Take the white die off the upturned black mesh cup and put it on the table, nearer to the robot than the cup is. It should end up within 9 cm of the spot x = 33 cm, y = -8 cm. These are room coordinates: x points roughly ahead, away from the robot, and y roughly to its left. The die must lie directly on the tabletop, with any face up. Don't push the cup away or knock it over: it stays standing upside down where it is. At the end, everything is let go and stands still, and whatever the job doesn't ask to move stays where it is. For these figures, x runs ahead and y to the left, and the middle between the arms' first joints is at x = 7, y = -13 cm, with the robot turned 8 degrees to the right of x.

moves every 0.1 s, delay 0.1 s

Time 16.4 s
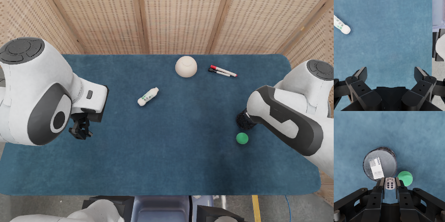C569 R590678309500600499531499405017e564550213 L443644292499600496488496401085e431556178

R434500476
R422501470
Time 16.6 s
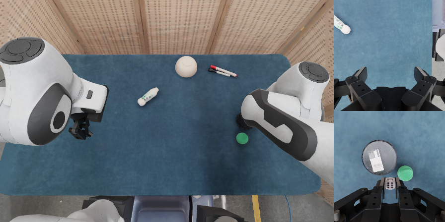C569 R584678307500600499531499405017e563550211 L443644292499600496488496401085e431556178

R417501467
R419503466
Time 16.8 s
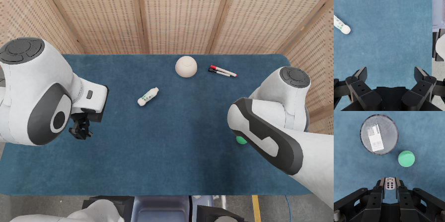C569 R571679303500600499531499405017e561549207 L443644292499600496488496401085e431556178

R421506467
R422509468
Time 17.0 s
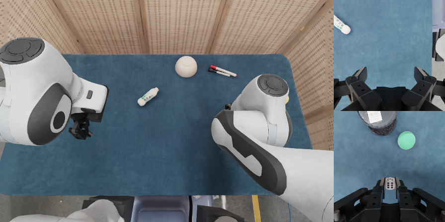C569 R559680298501600499532499405017e560549202 L443644292499600496488496401085e431556178

R421512469
R420516470
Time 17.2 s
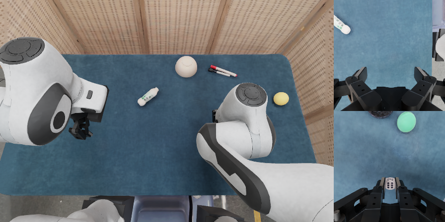C569 R547681293502600500532499405017e558549199 L443644292499600496488496401085e431556178

R420519471
R421524472
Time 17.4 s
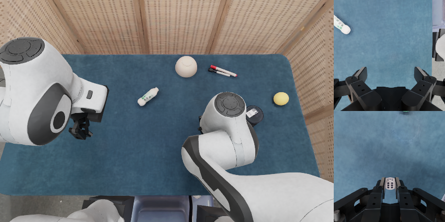C569 R535683288502600500532499405017e556549198 L443644292499600496488496401085e431556178

R421528473499501503490
R422536475498501503490
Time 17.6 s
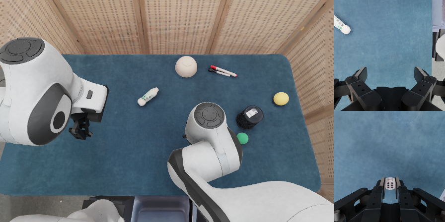C569 R524685283502600502532501405017e555549198 L443644292499600496488496401085e431556178

R422544476497502503490
R428550479496502502490
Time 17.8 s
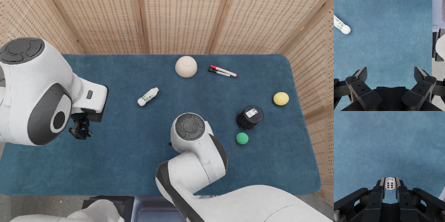C569 R513689278502600503532503405017e552549200 L443644292499600496488496401085e431556178

R434553482496501502490
R445551490495501502490
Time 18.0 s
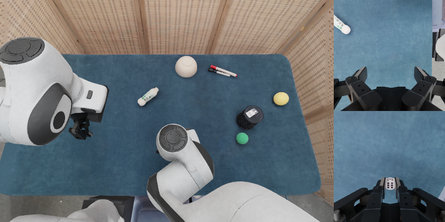C569 R503695274502600504532503405017e549550206 L443644292499600496488496401085e431556178

R454549495495501502490
R466541500495501502490
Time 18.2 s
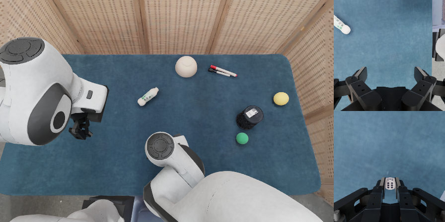C569 R496701271501600503532503405017e545552214 L443644292499600496488496401085e431556178

R475534503496501501490
R483523506497501501490
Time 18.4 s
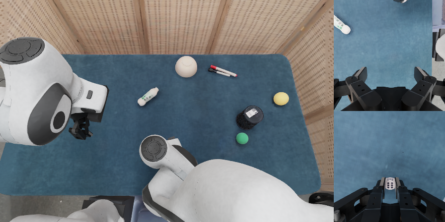C569 R492707269501600502532502405017e543554221 L443644292499600496488496401085e431556178

R489515507
R491509508
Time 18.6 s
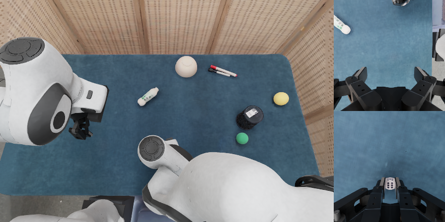C569 R490709269500600501532501405017e541556225 L443644292499600496488496401085e431556178

R493506507
R493505507
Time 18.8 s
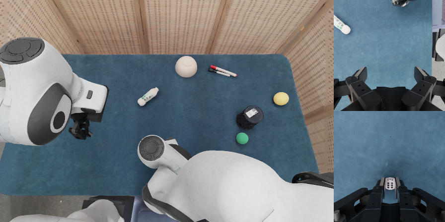C569 R490710269500600501532501405017e541556226 L443644292499600496488496401085e431556178

R493506506
R494506505
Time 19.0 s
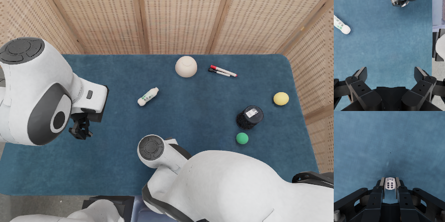C569 R490710270500600501531501405017e541556226 L443644292499600496488496401085e431556178

R496506503
R498505502
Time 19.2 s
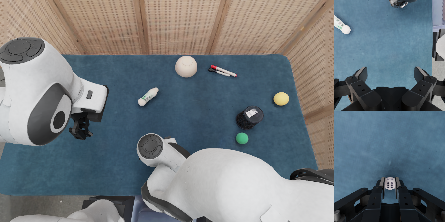C569 R489710271500600501531501405017e540557227 L443644292499600496488496401085e431556178

R499503500
hold
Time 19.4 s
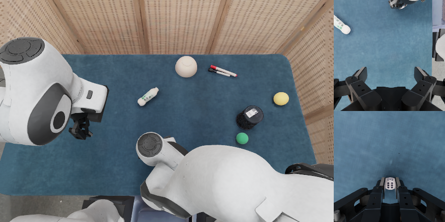C569 R488711271500600500531500405017e540557228 L443644292499600496488496401085e431556178

R501498500
R502497499
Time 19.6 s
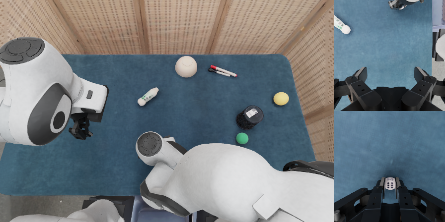C569 R488712271500600500531500405017e539558229 L443644292499600496488496401085e431556178

R502497499
R502497499
R502497499
R502497499
R502497499
R502497499
R501497499
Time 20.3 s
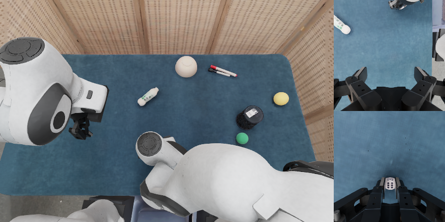C569 R488712271500600499531499405017e539558229 L443644292499600496488496401085e431556178

R501498500
R500498500500500500528
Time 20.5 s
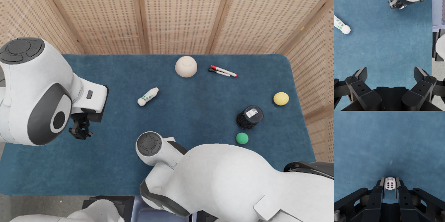C569 R488712271500600499531499405017e539558229 L443644292499600496488496401085e431556178

R500499499500500500528
R500499499500500500528
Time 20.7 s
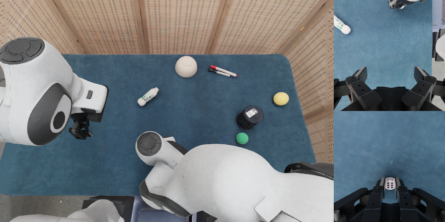C569 R488711271500600500531500405021e540557229 L443644292499600496488496401085e431556178

R500499498500500500520
R500489498500500500508
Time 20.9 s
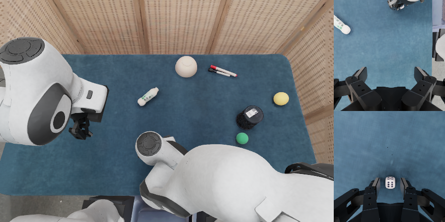C569 R488711271500600500531500405041e540557228 L443644292499600496488496401085e431556178

R501479498
R501458499500500500540
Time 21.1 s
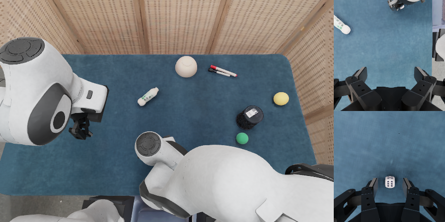C569 R488710271501600500531499405045e540557227 L443644292499600496488496401085e431556178

R503441501500500501540
R505431502501499501539
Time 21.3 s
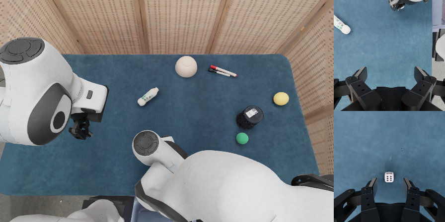C569 R487705270501600499531498405052e541555222 L443644292499600496488496401085e431556178

R507427502502499501527
R507441501502499501515
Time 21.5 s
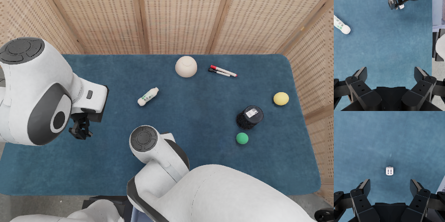C569 R487695271501600498531498405076e544552213 L443644292499600496488496401085e431556178

R506456500
R504477499
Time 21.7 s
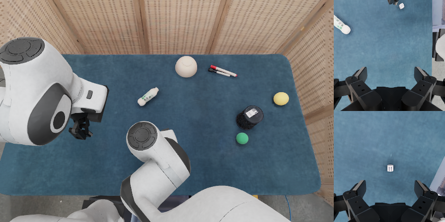C569 R488685271501600500531500405085e548550203 L443644292499600496488496401085e431556178

R502493498
R501503497
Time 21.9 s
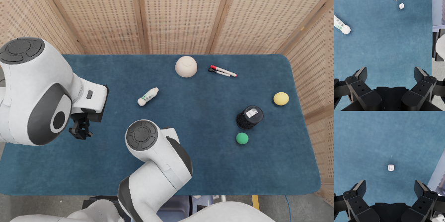C569 R488680271502600502531501405085e550549198 L443644292499600496488496401085e431556178

R500506497
R499505498
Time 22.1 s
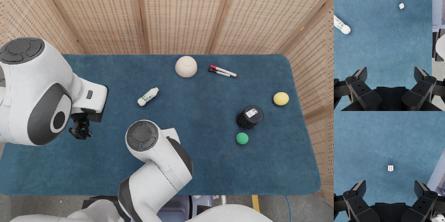C569 R489680271502600501531501405085e550549197 L443644292499600496488496401085e431556178

R498504500
R498502502
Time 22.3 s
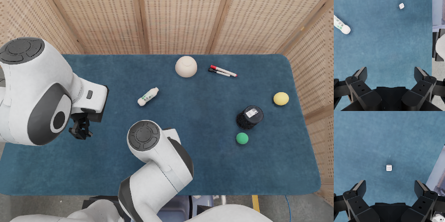C569 R489681270501600500531500405085e550549197 L443644292499600496488496401085e431556178

R498502503
R498502503
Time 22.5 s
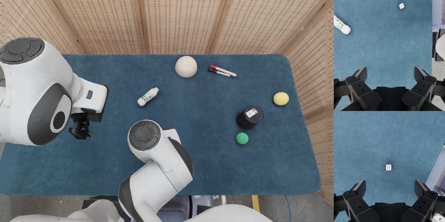C569 R489681270500600500532500405085e550549197 L443644292499600496488496401085e431556178

R498502503
R499502503
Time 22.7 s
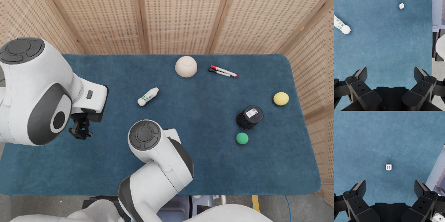C569 R489681270500600500532500405085e550549197 L443644292499600496488496401085e431556178

R499502502
R500501502
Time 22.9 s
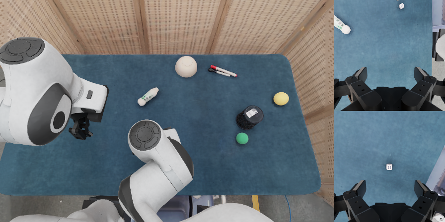C569 R488681270500600500532500405085e550549197 L443644292499600496488496401085e431556178

hold
hold
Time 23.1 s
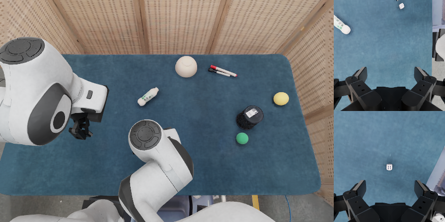C569 R489681271500600500531500405085e549549198 L443644292499600496488496401085e431556178

hold
hold
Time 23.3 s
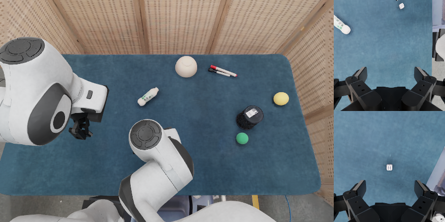C569 R489682271500600500531500405085e549549198 L443644292499600496488496401085e431556178

hold
hold
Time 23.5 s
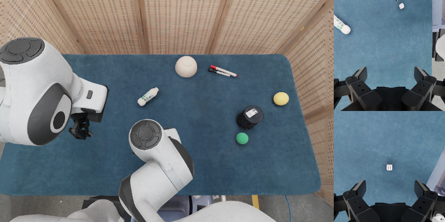C569 R489682271500600500531500405085e549549198 L443644292499600496488496401085e431556178

hold
hold
